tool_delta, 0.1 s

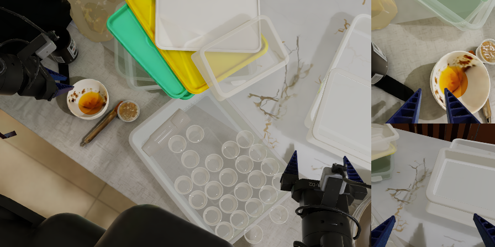R 292 916 143, 13 42 90, 99 -5 -13, 103. L -290 990 340, 56 80 21, 61 -22 -76, 33. Camera 1065, 0 97 23, 100 0 0

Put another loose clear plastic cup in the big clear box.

R481492481511489490500 L500500500500500500499
